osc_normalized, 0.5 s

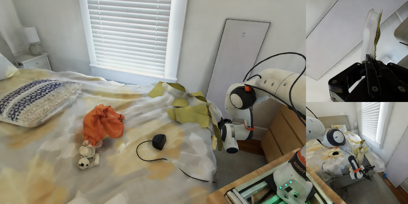R 610 -295 -109, 83 -56 -7, 35 61 -71, 5. Camera -68 646 712, 75 -35 -56, -40 -91 4

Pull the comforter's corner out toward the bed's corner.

[0.002, -0.001, 0.001, 0.000, 0.000, 0.000, 1.00]
